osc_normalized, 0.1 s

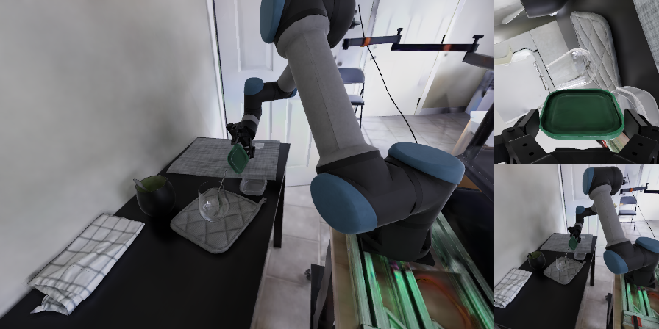R 448 -189 105, -9 97 -22, -35 -23 -91, 82. Camera 209 417 467, 28 -79 -54, -95 -30 -6

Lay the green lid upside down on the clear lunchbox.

[-0.060, 0.032, -0.014, -0.018, 0.277, -0.055, -0.69]
